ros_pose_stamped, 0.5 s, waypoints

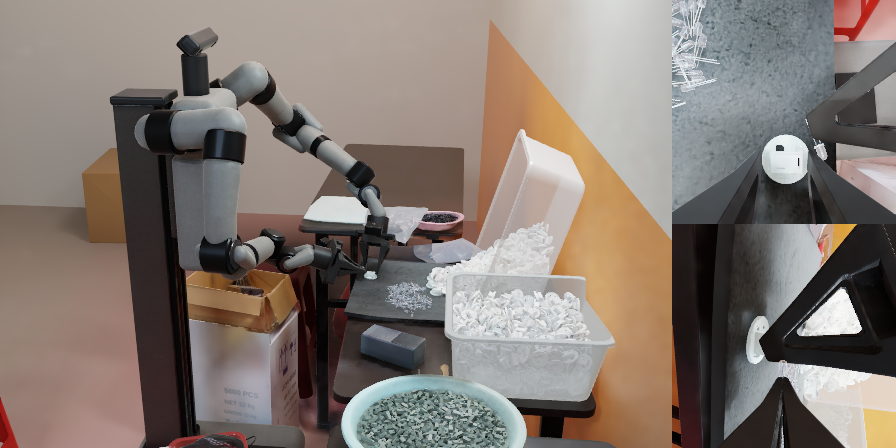R 363 64 42, 91 22 -35, 34 7 94, 0. L 390 92 34, -9 -49 -87, -100 8 6, 29. Camera 471 -1757 830, -9 94 -34, 100 9 0
right_pose: {position: {x: 0.3633, y: 0.0641, z: 0.0424}, orientation: {x: 0.511, y: 0.641, z: 0.450, w: 0.353}}
right_gripper: {position: 0.0000}
left_pose: {position: {x: 0.3899, y: 0.0917, z: 0.0343}, orientation: {x: 0.662, y: -0.704, z: 0.152, w: 0.207}}
left_gripper: {position: 0.0292}

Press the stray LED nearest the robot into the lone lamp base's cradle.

right_pose: {position: {x: 0.3681, y: 0.0631, z: 0.0447}, orientation: {x: 0.510, y: 0.641, z: 0.449, w: 0.357}}
left_pose: {position: {x: 0.3937, y: 0.0929, z: 0.0436}, orientation: {x: 0.623, y: -0.693, z: 0.215, w: 0.292}}
left_gripper: {position: 0.0188}
